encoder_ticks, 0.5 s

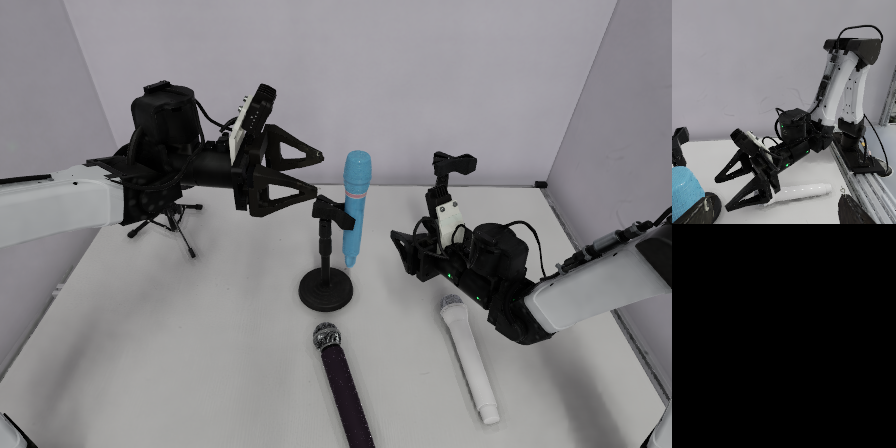R joints 37 101 37 57 7 1, 388 -129 179, 86 50 -11, -51 86 0, 69. L joints -33 92 73 16 60 5, 289 39 364, -6 -100 -5, -100 6 -3, 76. Camera -182 8 680, 76 0 -65, 0 -100 1
2473,3194,2472,2698,2125,2056,69,1677,3095,2874,2225,2734,2105,76

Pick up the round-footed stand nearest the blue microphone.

2329,3461,2511,2921,2142,2062,70,1670,3103,2868,2200,2722,2106,77
